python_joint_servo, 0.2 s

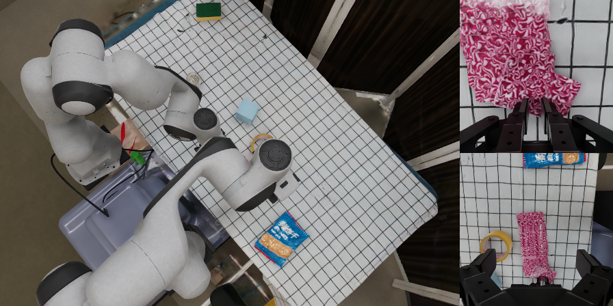R joints 0 -41 -1 -153 1 113 46, 335 -250 317, 2 2 -100, -100 2 -2, 85. L joints -19 15 -17 -152 18 165 -5, 322 -12 24, 0 0 -100, -100 5 0, 15. Camera 147 -318 1345, 16 17 -97, 75 -66 0
right.servo_j([0.008, -0.718, -0.016, -2.674, 0.010, 1.979, 0.797])
right.gripper.move(0.085)
left.servo_j([-0.330, 0.256, -0.290, -2.651, 0.318, 2.888, -0.082])
left.gripper.move(0.015)

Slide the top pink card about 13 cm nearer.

left.servo_j([-0.367, 0.226, -0.291, -2.720, 0.327, 2.925, -0.134])
